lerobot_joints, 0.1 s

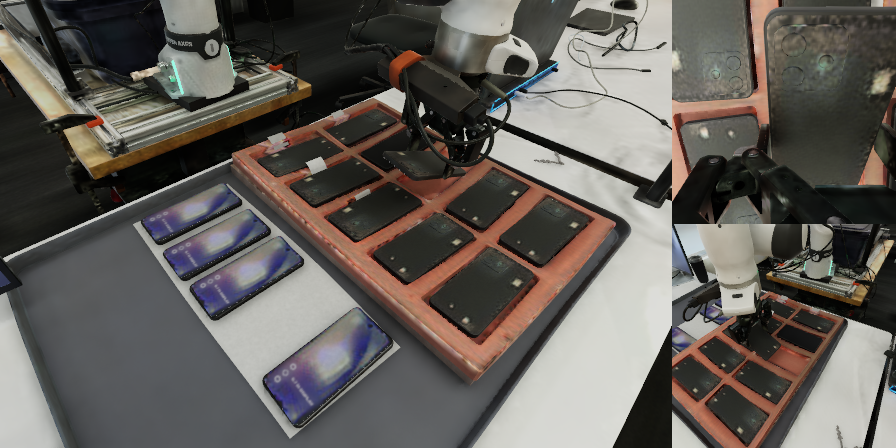R joints -15 32 18 -105 -14 131 -68, 623 19 104, -8 -2 -100, -98 17 8, 75. Camera 858 -480 466, -47 54 -69, 74 67 2
{"j1.pos": -14.9, "j2.pos": 32.2, "j3.pos": 18.4, "j4.pos": -105.3, "j5.pos": -13.9, "j6.pos": 131.2, "j7.pos": -68.0, "grip.pos": 86}

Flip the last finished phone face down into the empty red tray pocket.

{"j1.pos": -19.8, "j2.pos": 29.1, "j3.pos": 23.6, "j4.pos": -112.6, "j5.pos": -7.1, "j6.pos": 138.8, "j7.pos": -75.1, "grip.pos": 51}
